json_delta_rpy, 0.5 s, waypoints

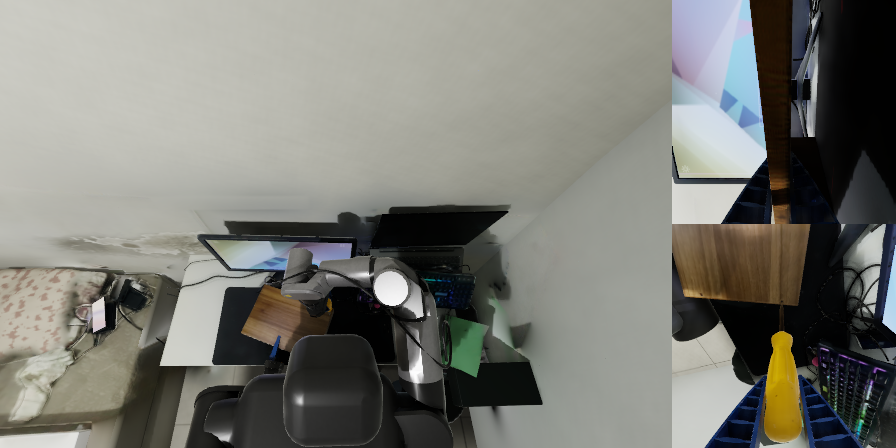R 302 -17 272, -6 -25 -97, 97 -24 1, 27. L 220 181 74, 99 -17 0, 0 0 -100, 11. Camera 76 -38 1239, 48 -1 -87, -2 -100 0

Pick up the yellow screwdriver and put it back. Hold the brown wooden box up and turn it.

{"right": {"position": {"x": -0.1, "y": -0.8, "z": -6.3}, "rotation": {"roll": -0.1, "pitch": 0.0, "yaw": 0.0}, "grip": 0.00}, "left": {"position": {"x": 1.1, "y": 4.1, "z": -2.1}, "rotation": {"roll": 0.1, "pitch": 0.4, "yaw": 0.6}, "grip": 0.00}}
